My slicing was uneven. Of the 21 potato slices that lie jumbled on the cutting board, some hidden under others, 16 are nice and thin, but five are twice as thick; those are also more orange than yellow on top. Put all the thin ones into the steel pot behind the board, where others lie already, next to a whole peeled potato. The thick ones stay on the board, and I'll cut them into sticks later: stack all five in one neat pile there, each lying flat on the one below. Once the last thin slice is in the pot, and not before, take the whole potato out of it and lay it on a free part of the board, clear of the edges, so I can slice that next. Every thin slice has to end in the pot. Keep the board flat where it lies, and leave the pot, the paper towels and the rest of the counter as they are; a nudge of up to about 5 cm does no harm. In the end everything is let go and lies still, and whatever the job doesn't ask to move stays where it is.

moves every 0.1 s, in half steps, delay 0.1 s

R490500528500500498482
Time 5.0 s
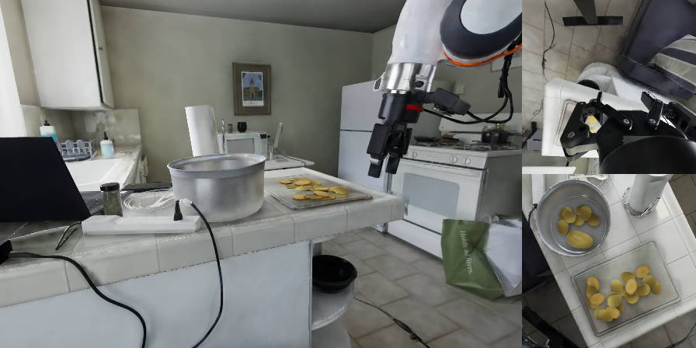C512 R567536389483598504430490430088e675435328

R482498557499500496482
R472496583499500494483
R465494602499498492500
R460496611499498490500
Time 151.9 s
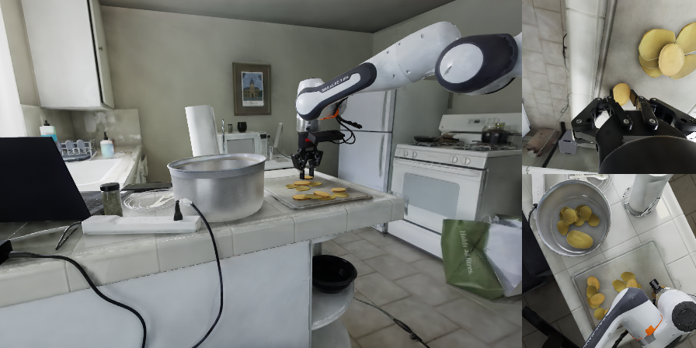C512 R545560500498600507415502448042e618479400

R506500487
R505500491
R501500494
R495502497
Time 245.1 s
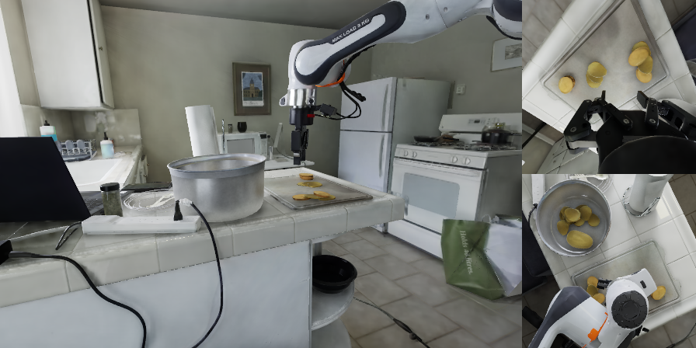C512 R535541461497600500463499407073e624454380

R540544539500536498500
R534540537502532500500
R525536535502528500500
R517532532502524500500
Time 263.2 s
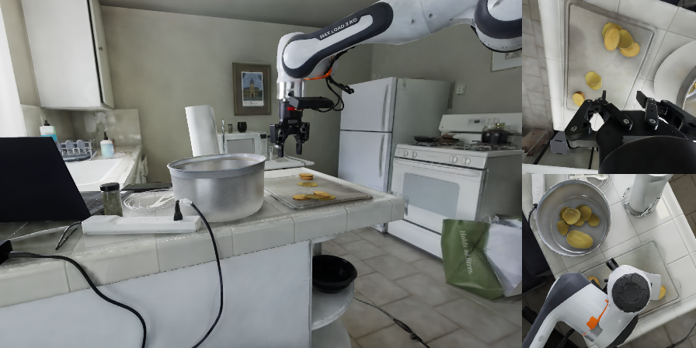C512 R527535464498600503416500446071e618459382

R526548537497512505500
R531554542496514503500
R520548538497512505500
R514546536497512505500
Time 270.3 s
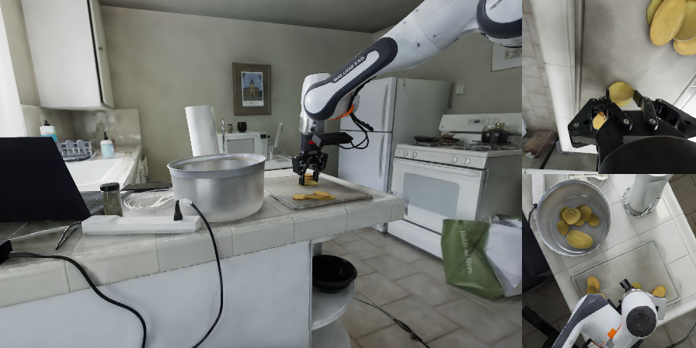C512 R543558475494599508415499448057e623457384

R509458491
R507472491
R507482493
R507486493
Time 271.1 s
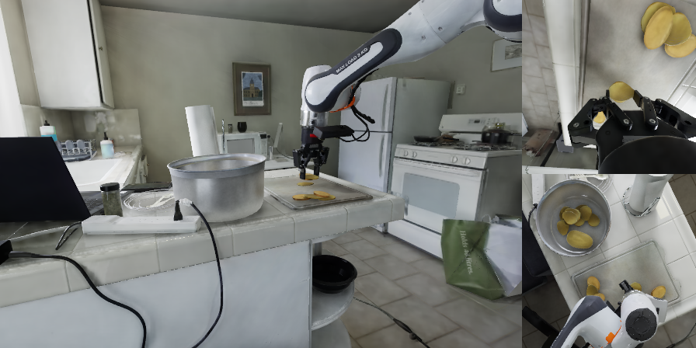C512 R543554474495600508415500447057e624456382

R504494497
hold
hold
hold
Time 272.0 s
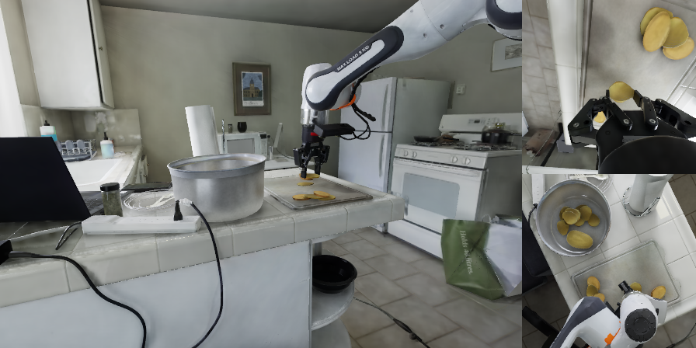C512 R544553473495600508415500447057e625455382

hold
R467470481503496504490
R438442461503490506490
R411416445503486508490
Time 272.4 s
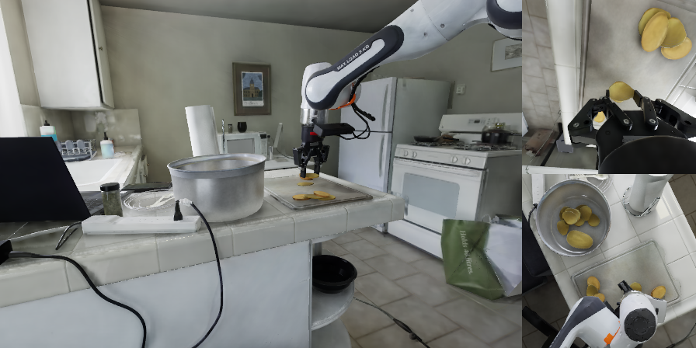C512 R542551472494600508415500447057e625454381

R399400436503484510490
R398398436503484508490
R398402438503484508490
R394412441503484506490
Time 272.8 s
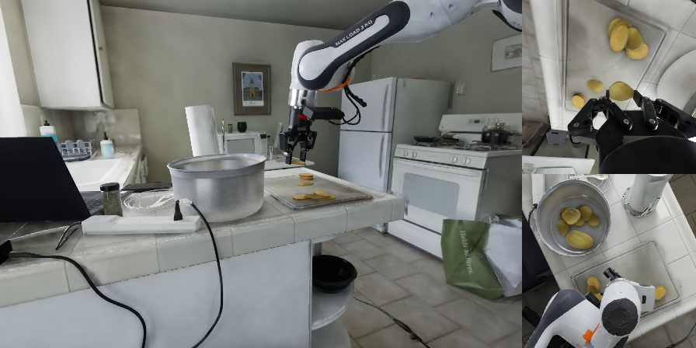C512 R528537462488599509420496440057e625452377

R390420442503484506490
R395440447503486506490
R400458454503488506490
R405474462503490504490
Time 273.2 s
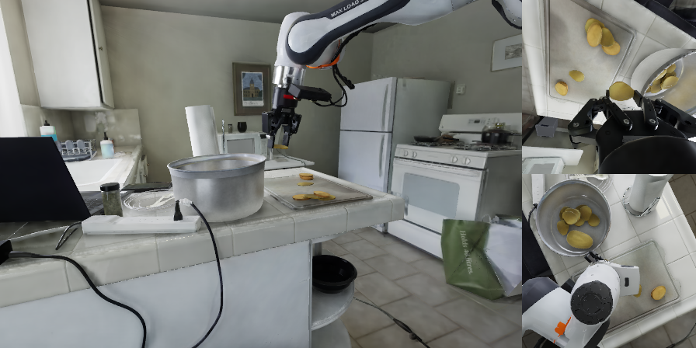C512 R514523451483598510425494434057e622451373

R428492480502492502490
R424500481502492502490
R418504476502492502490
R406502467503490504490
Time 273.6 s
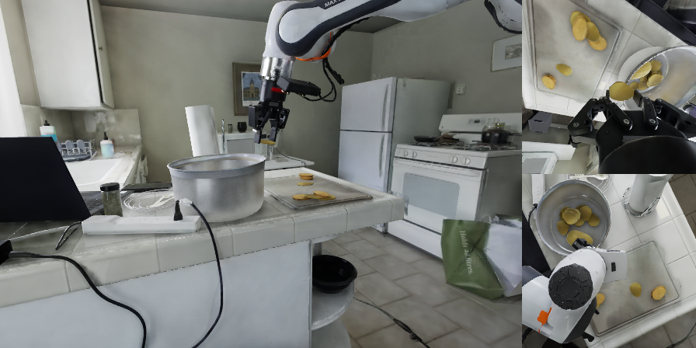C512 R504520445480597511429493430057e619453372

R421504473502492502490
R419512472502492502490
R417518470502492502490
R408524463503490504490
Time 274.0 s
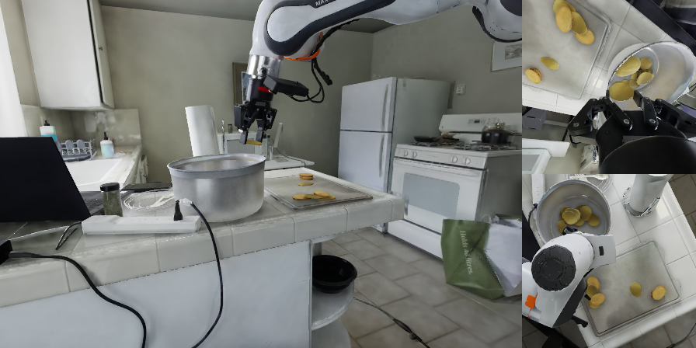C512 R495520439478597511432493427057e614456372

R423522473503492504490
R421534473503492504490
R420544476503492506490
R411554473505490507490
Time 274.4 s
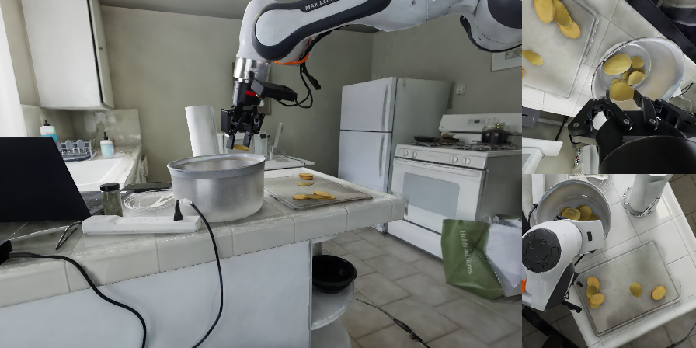C512 R485523432476597511435492424057e609461372

R424546481505492505490
R430558480505494505490
R433566482505494505490
R433574482505494505490
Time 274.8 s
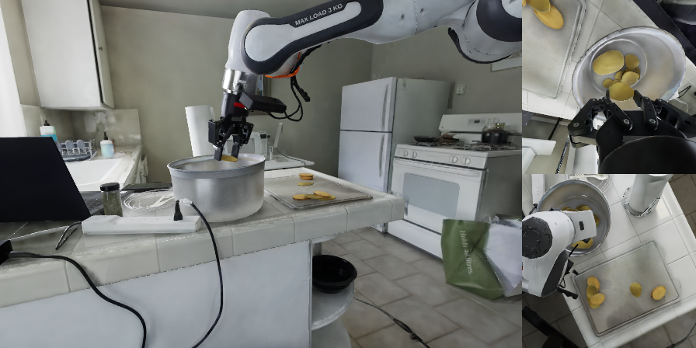C512 R477531428474596511438492422057e605466372

R441564486503494504490
R446560488
R450552491
R452548493
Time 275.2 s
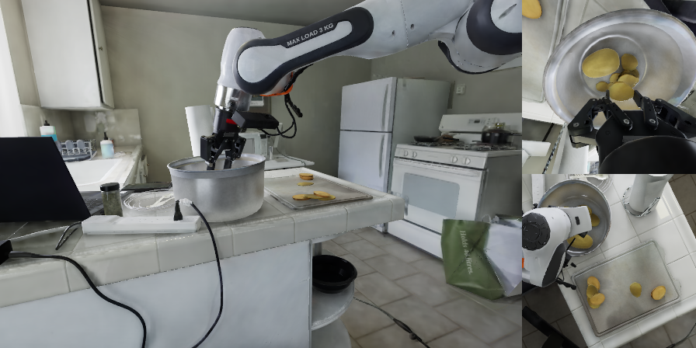C512 R473539426473596511440492421057e602470372

R457542494
R459538494
R461534496
R463530497
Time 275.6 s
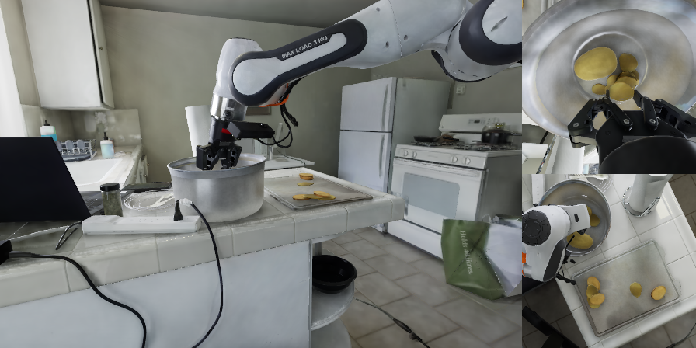C512 R471544424473596510440492420057e599473372

R465528497
R467524499
R467524497
R467526497
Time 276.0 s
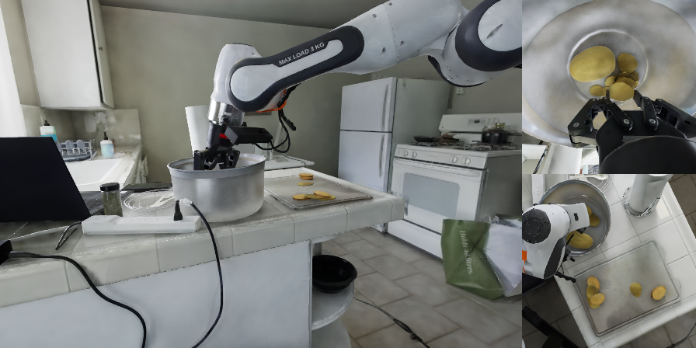C512 R469547424473596510440492420057e598475372

R469522497
R471520498505500503514
R474516500505500503512
R476512502505500503512
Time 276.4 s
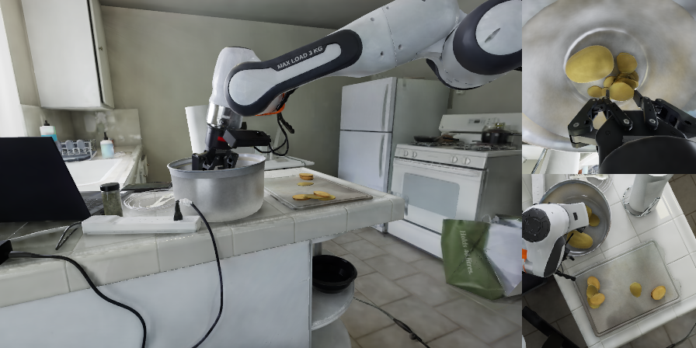C512 R468548423473596511440492421062e597476372

R478512501
R478512501
R480512501
R484508502
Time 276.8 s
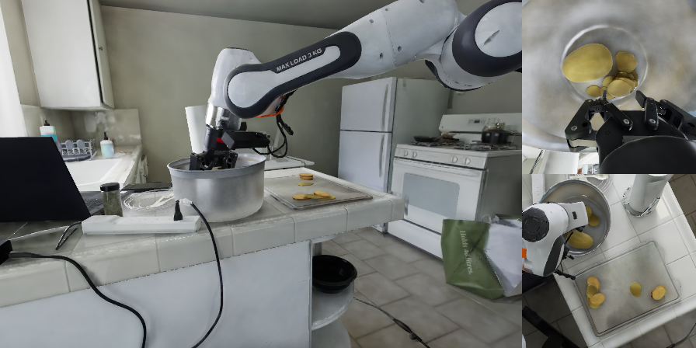C512 R467549423472595511440492420069e597477372

R490504503
R497500505
R501496504
R502496502
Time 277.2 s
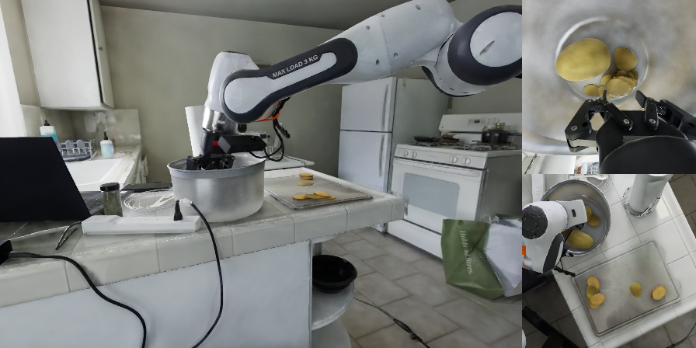C512 R465550423472595513440493420069e595480371

R504496499
R506500497
R506500497
R506500497
R506500497
R506500497
R506500497
R506500497
R506500497
R506500497
R506500497
R506500497
R506500497
R504498497
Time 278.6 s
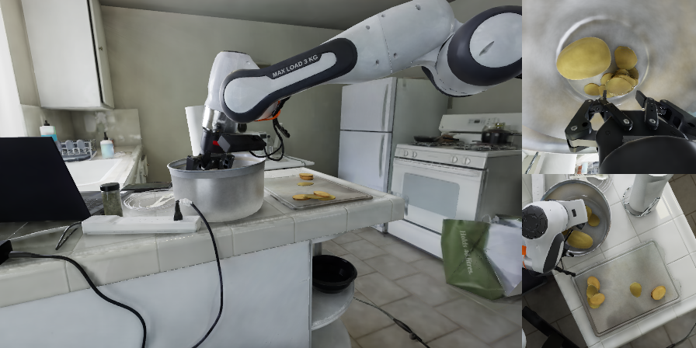C512 R465550424471595513440493420069e595480371

R504498497
hold
hold
hold
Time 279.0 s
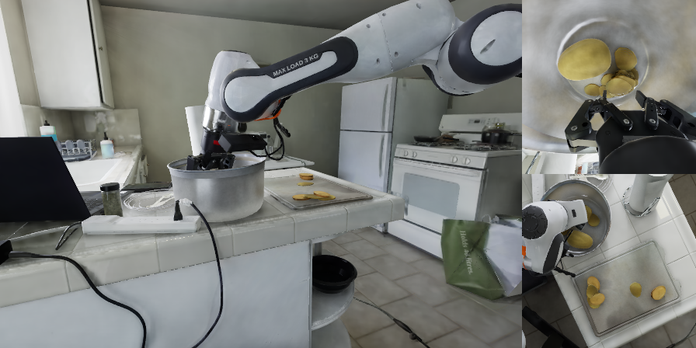C512 R465550423472595513440493420069e596479371

R513460504
R525418506
R544384510496504499500
R558368512491508495500
